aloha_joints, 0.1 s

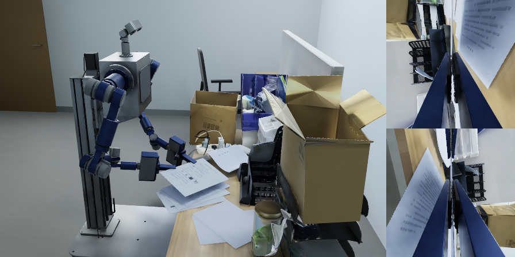R joints -109 79 13 -83 -108 65 29, 236 -78 94, 95 29 -14, 18 -13 97, 1. L joints -62 -89 141 -84 132 26 -27, 333 11 88, 82 -52 -23, -19 14 -97, 2. Camera 520 -1775 940, -10 93 -34, 99 10 0
[-1.085, -1.554, 2.459, -1.459, 2.306, 0.450, -0.467, 0.02, -1.909, 1.387, 0.232, -1.454, -1.892, 1.127, 0.513, 0.02]

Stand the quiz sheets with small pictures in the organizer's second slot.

[-1.102, -1.555, 2.487, -1.480, 2.312, 0.487, -0.539, 0.00, -1.921, 1.308, 0.253, -1.673, -1.803, 1.053, 0.271, 0.00]
